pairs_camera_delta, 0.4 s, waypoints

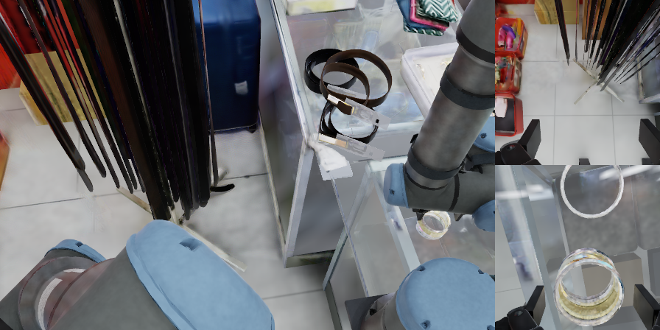R 433 118 1095, 0 55 83, 100 2 -1, 80. L -463 -152 608, -6 10 99, 99 -14 7, 88. Camera 1032, 0 -55 -83

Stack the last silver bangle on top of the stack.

R: position x=+4 y=-52 z=+13 rotation rx=+0.2 ry=+0.0 rz=+0.0 grip=+1 | L: grip=+1
